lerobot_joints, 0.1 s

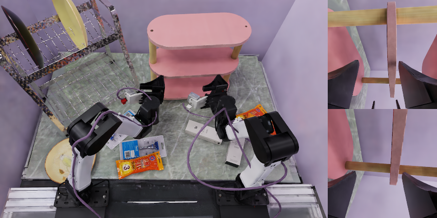R joints 15 97 29 62 3 -88, 434 -233 161, 97 20 -11, 12 -1 99, 79. L joints -45 116 54 58 -46 -86, 437 10 165, 100 3 -5, 5 -10 99, 68. Camera -176 11 958, 52 -2 -85, -2 -100 1
{"right_j1.pos": 15.1, "right_j2.pos": 96.8, "right_j3.pos": 28.6, "right_j4.pos": 61.7, "right_j5.pos": 3.3, "right_j6.pos": -87.7, "right_grip.pos": 90, "left_j1.pos": -44.9, "left_j2.pos": 116.0, "left_j3.pos": 53.7, "left_j4.pos": 58.2, "left_j5.pos": -46.3, "left_j6.pos": -86.3, "left_grip.pos": 78}

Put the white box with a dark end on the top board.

{"right_j1.pos": 18.0, "right_j2.pos": 87.7, "right_j3.pos": 23.3, "right_j4.pos": 59.0, "right_j5.pos": 12.9, "right_j6.pos": -80.0, "right_grip.pos": 92, "left_j1.pos": -44.3, "left_j2.pos": 108.4, "left_j3.pos": 43.7, "left_j4.pos": 63.9, "left_j5.pos": -39.6, "left_j6.pos": -80.2, "left_grip.pos": 80}
